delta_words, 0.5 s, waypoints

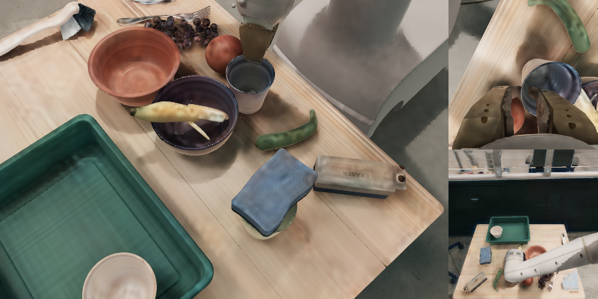R 55 511 443, -4 99 -12, -33 -13 -94, 31. Camera 597, 0 89 46, 100 0 0

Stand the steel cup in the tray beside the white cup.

R down 14 near 1 tipaway 0 close 1
